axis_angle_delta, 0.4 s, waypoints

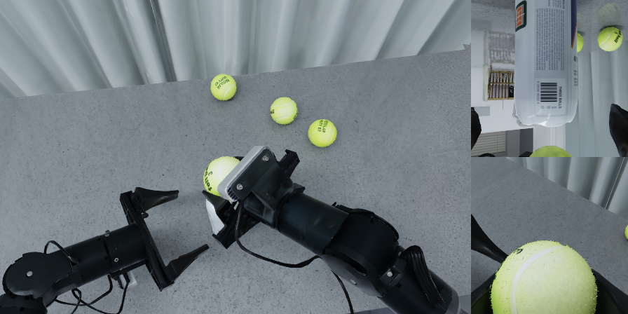R 320 -10 270, 64 57 -52, 66 -75 -1, 63. L 284 64 194, 32 -86 -40, 94 35 1, 99. Camera 138 3 737, 42 -6 -91, -15 -99 0

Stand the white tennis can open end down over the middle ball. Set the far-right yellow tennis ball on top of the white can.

right position: -0.3 0.7 -2.4; rotation: -0.16 -0.47 0.87 0.7; gripper: 5.8
left position: -0.7 2.1 1.9; rotation: 0.15 -0.02 0.99 0.9; gripper: 9.9
